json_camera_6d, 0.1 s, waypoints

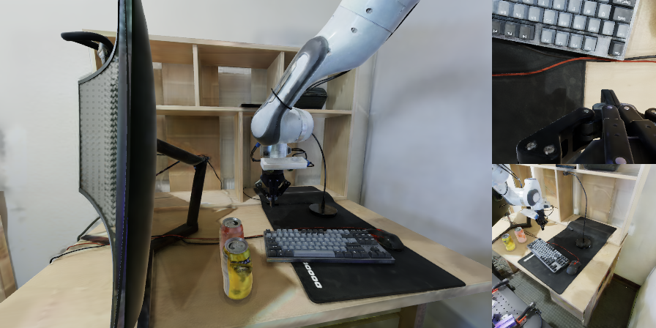R 94 141 650, 2 98 20, -99 4 -13, 0. Camera 367, 0 -99 -16
{"arm": {"position": [0.094, 0.141, 0.650], "rotation": [0.131, 0.193, -0.972, -0.991, 0.042, -0.125], "gripper": 0.000}}

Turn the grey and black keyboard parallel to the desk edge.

{"arm": {"position": [0.089, 0.140, 0.644], "rotation": [0.150, 0.160, -0.976, -0.989, 0.022, -0.148], "gripper": 0.000}}
